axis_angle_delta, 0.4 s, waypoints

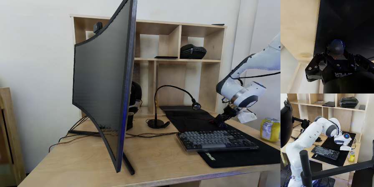R 679 -261 18, 51 12 -85, -23 97 0, 69. Camera 21 417 362, 97 -16 -17, -16 -99 1

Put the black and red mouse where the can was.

position: -0.1 0.1 2.5; rotation: 0.76 0.65 0.01 0.1; gripper: 2.9
